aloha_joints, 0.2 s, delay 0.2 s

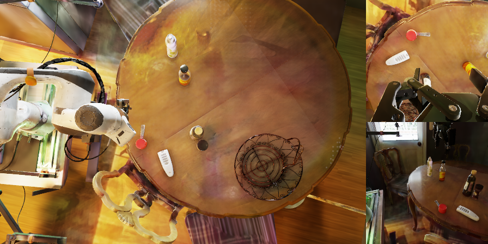R joints 3 -22 -5 -138 4 123 -6, 460 2 363, 9 10 -99, -3 99 10, 87. Camera 676 -109 1444, -1 12 -99, 100 9 0
[0.048, -0.377, -0.088, -2.404, 0.073, 2.152, -0.108, 1.00]

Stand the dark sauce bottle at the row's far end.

[0.046, -0.130, -0.069, -2.203, 0.054, 2.176, -0.006, 0.94]
